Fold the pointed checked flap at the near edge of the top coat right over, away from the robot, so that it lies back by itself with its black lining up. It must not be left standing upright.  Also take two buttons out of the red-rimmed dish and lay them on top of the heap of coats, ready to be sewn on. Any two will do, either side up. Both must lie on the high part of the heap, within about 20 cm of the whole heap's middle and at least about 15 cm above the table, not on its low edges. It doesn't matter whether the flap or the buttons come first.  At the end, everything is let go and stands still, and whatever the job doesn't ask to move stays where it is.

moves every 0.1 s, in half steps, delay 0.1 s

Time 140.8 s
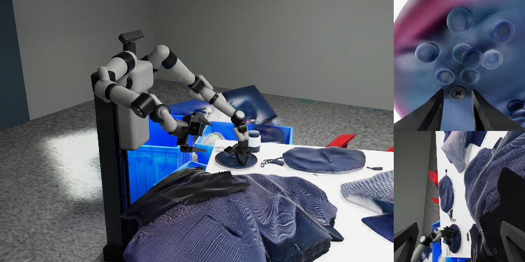C520 R510617576584541535479585452089e414577614 L559723749500600500451500587030e495619774

L499504498500500500495
L497504499500500500495
L496504499501500502495
L496504501501500502495
L496504501503500501495
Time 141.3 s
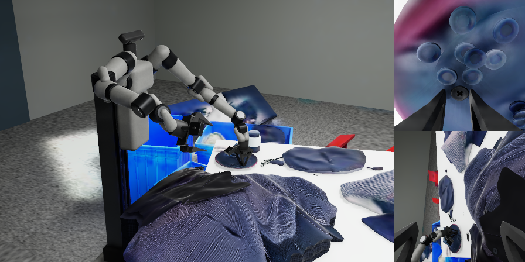C520 R510617576584541535479585452089e414577614 L559723749500600499451501587023e495619774

L496504499503500501495
L496502499500500500495
L496502501500500500495
L497504503501500502495
L497504503501500502495
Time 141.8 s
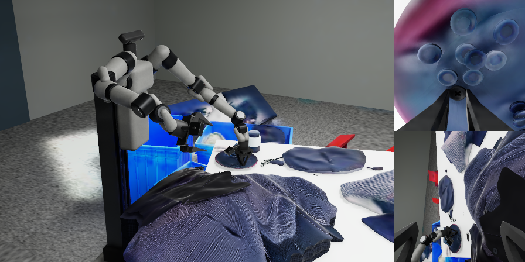C520 R510617576584541535479585452089e414577614 L559723749500600499451501587018e495619774

L496504501502500499495
L503496501502500499509
L506490504
L507476502
L507462502
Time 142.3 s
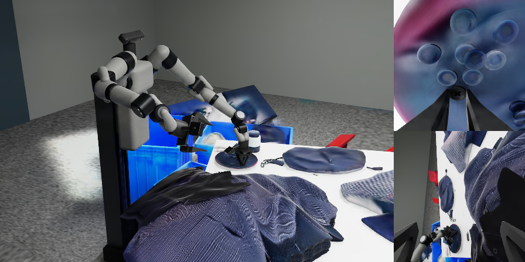C520 R510617576584541535479585452089e414577614 L558723749500600500451500587018e495618774

L515436505
L521414512
L520438514
L518470515
L507494513
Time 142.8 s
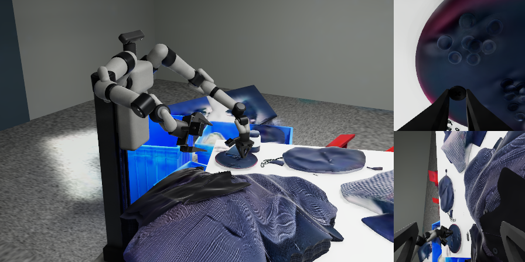C520 R510617576584541535479585452089e414577614 L560711747500600499451501587018e495611780

L503496508
L505496507
L504496505
L503498501
hold
